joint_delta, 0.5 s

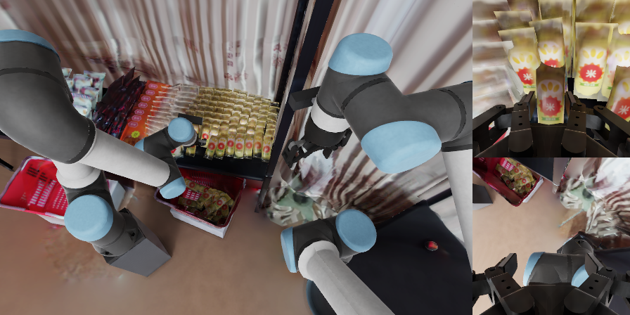R joints -226 -133 107 -62 -90 -5, 108 -204 876, -3 -1 -100, 37 -93 0, 85. L joints -192 -78 145 -167 -67 -51, 391 160 492, 43 5 -90, -9 -99 -10, 39. Camera -193 -31 1397, 50 0 -87, 4 -100 2

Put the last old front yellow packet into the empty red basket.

L501501498501500500493
